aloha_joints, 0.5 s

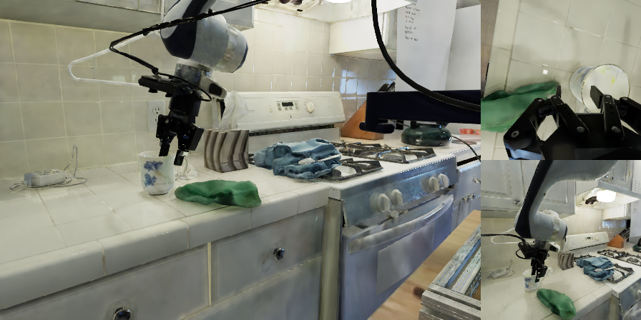R joints 38 33 -19 -105 37 145 76, 640 266 94, 12 27 -96, 98 12 16, 55. Camera -28 669 249, 71 -67 -20, -69 -73 0
[0.661, 0.573, -0.336, -1.839, 0.654, 2.526, 1.332, 0.63]

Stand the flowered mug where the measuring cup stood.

[0.649, 0.604, -0.319, -1.815, 0.689, 2.560, 1.298, 0.00]
